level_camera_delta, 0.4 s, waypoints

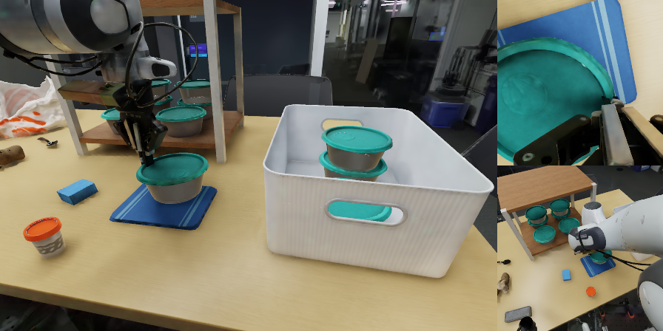R -226 247 519, 0 100 0, -89 0 45, 5. Camera 338, -1 46 89, 100 2 0

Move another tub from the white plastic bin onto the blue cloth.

R501512502500500500525
